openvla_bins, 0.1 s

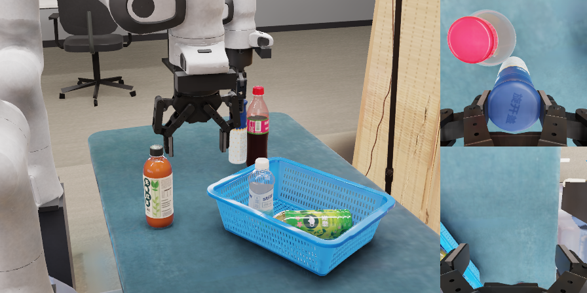R -40 5 980, -1 92 40, -97 8 -23, 85. L 47 -115 1517, 0 93 38, 13 37 -92, 44. Camera 684, 0 -92 -38

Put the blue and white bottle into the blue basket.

128 128 128 128 128 128 255 131 115 116 128 128 128 13
